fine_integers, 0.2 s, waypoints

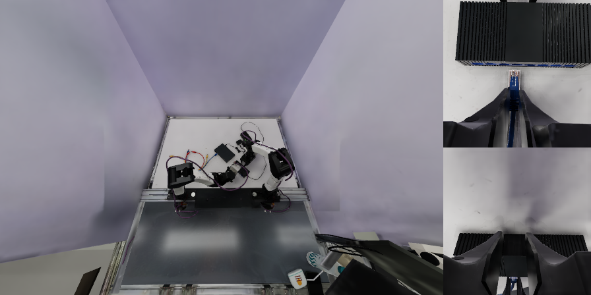R 233 -167 20, 0 0 -100, -72 -70 0, 22. L 152 -80 31, 60 -60 -53, -70 -71 0, 12. Camera -171 11 954, 52 0 -86, -1 -100 -1
23348,-16666,2009,-28943,12180,29,2217,15224,-8032,3131,22808,-9338,12629,1173

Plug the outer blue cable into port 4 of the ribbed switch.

23341,-16669,1990,-28940,12177,22,2166,15265,-8336,2581,22786,-9368,12622,0
